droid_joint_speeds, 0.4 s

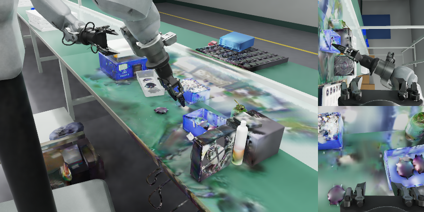R joints 16 53 -77 99 129 -13 57, 533 -90 92, 43 5 -90, 12 -99 1, 54. L joints 28 -14 50 -104 -130 20 43, 372 113 262, 42 -91 0, 0 1 100, 67. Camera 162 -858 530, 32 82 -47, 93 -36 0

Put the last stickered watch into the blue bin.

[-0.06, 0.29, -0.08, 0.10, -0.15, -0.05, -0.03, 0.34, 0.00, 0.00, 0.00, 0.00, 0.00, 0.00, 0.00, 0.24]
